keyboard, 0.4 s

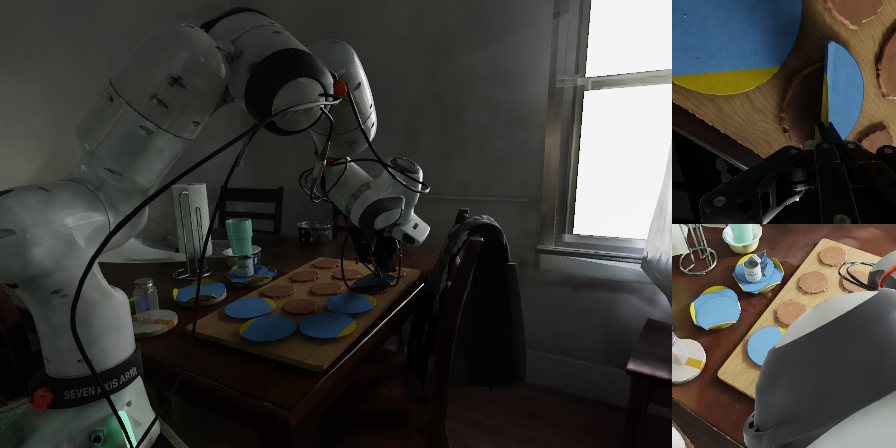R 97 357 1028, -14 86 50, -22 -52 83, 2. Camera 437, -1 21 98, 100 4 0

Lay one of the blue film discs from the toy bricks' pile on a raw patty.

> f1 s1 x2
